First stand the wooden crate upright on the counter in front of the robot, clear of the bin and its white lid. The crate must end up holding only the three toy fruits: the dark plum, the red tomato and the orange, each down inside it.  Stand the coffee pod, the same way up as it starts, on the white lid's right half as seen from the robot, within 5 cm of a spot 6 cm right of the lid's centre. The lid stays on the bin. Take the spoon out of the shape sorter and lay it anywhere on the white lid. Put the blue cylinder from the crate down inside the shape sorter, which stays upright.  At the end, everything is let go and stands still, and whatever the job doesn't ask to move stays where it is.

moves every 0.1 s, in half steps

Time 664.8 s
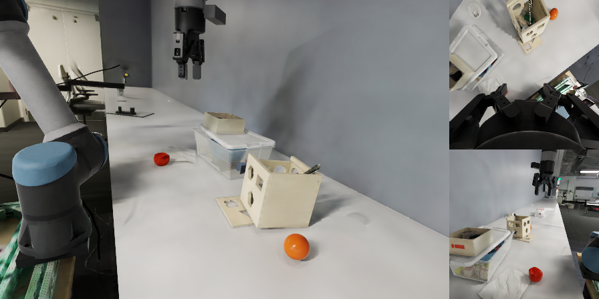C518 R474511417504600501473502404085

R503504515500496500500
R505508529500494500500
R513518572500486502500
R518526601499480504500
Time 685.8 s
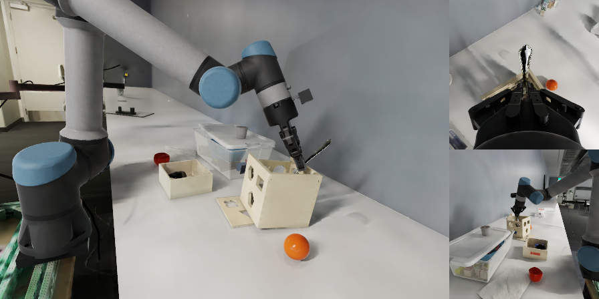C518 R548554390545586475469489406009

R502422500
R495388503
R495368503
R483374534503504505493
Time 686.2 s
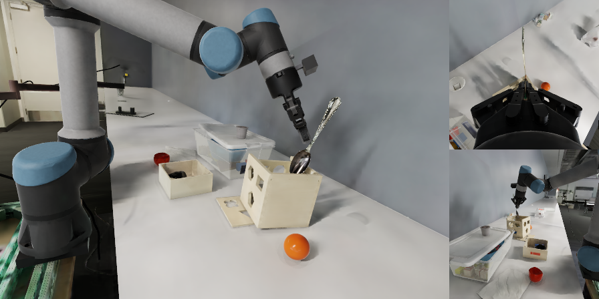C518 R548535391545586475469489406002

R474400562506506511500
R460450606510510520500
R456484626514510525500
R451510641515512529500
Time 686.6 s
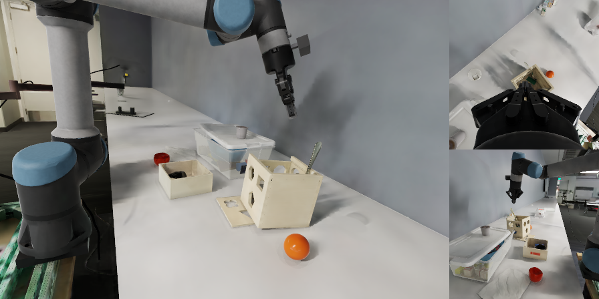C518 R541527410532592479465491407001

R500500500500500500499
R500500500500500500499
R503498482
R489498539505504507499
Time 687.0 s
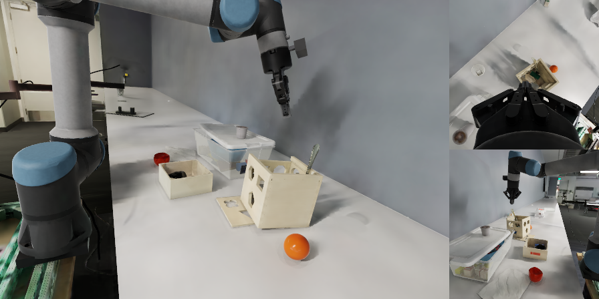C518 R540528413529594480464491407001

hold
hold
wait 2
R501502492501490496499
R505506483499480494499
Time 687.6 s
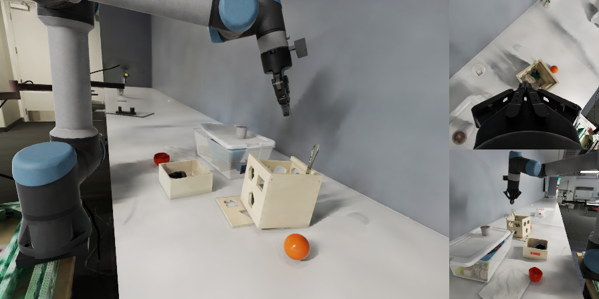C518 R540528412531593481467492406001

R513516464500456488531
R518524450501440482531
R519530441502428478531
R521530441502428478517
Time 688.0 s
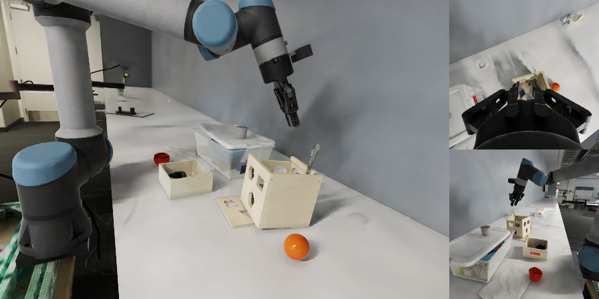C518 R544532404546589496503494400030

R522530439500428480505
R520532439500426478500
R517528444500432480500
R516526450501438482500
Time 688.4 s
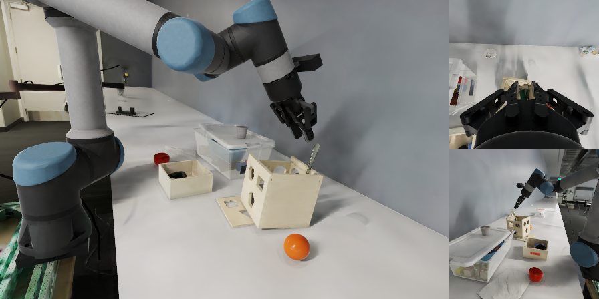C518 R547537393554582519545491411032

R511518465500458488500
R506516477501472492500
R501510492500488498500
R501508496
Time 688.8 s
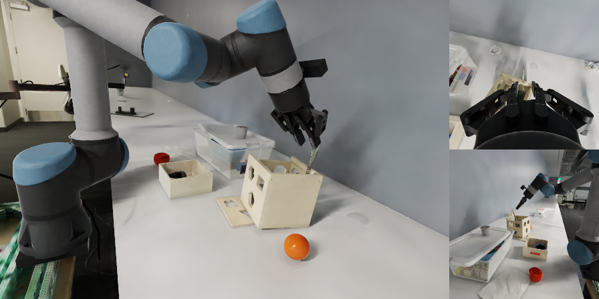C518 R549539389553579529559489420032

hold
hold
hold
R503512505
R508522510502502502500
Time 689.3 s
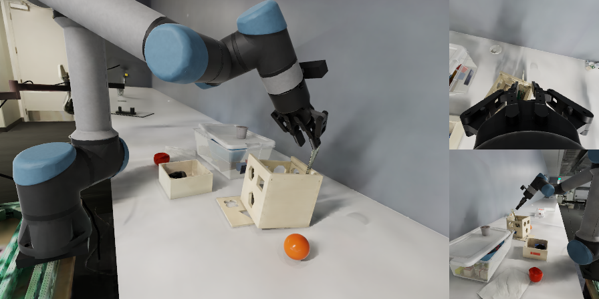C518 R549540390553580529559489420032

R517536517
R523542521501504504500
R525544521
R523542517
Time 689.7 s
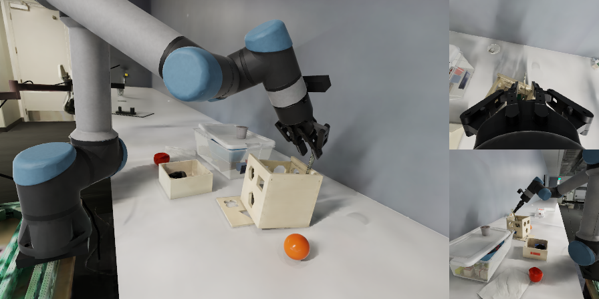C518 R553547393552580528558491419032

R520532512
R515524509
R505512505
R502506502
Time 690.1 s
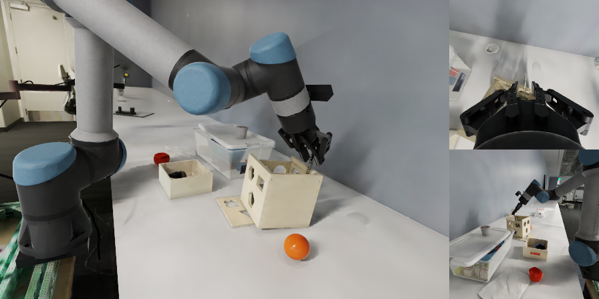C518 R556551394552580528558491419032

R500502502500500500468
R500502502500500500468
R500502502500500500469
R500502502500500500484
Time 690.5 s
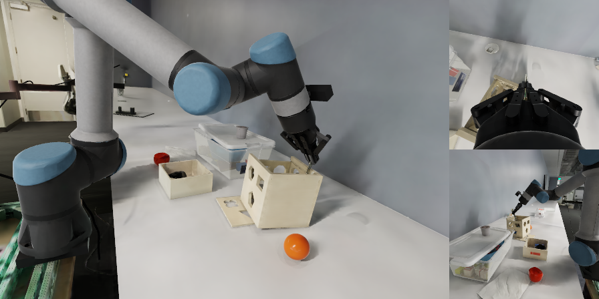C518 R556551394552580528558491419003

hold
hold
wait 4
R499488504
R501472506
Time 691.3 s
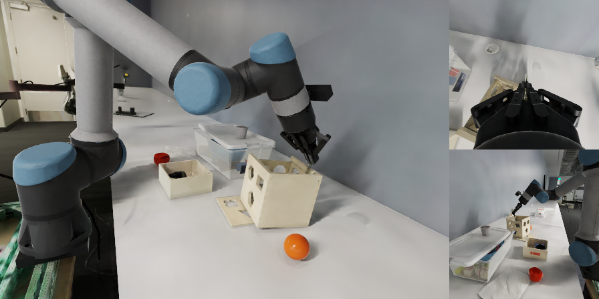C518 R555551395552581528558491419003

R500444512
R501426514
R500412520498500500497
R501410525494498501497
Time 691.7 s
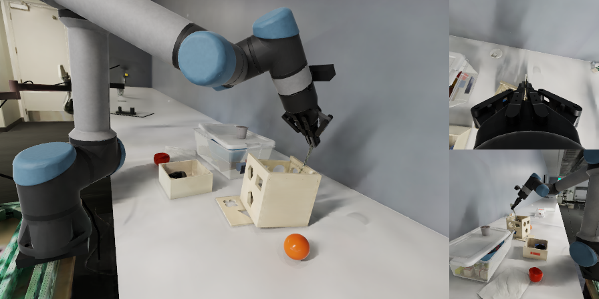C518 R555539398551581528558492419003

R498394544485494503497
R495380560476492508497
R477400591461488513497
R461430611450484519497
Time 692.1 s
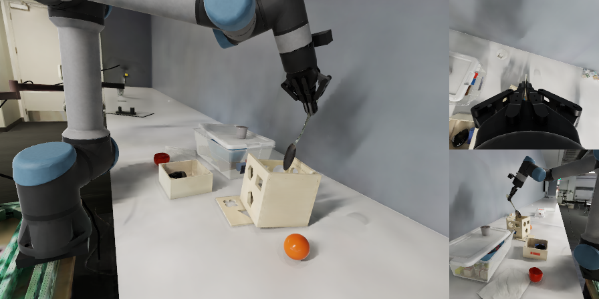C518 R553522410544589516564482425003

R443470628443480522497
R441486629443480524497
R441504631449482521497
R445508632454484518497
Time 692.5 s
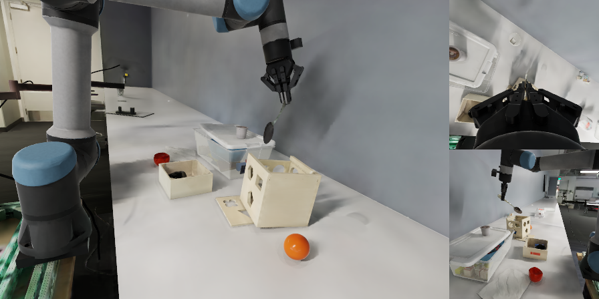C518 R542521434529595488576469442003

R448514635465488514497
R452516635471490511497
R454520636476492510497
R456522636476492510497
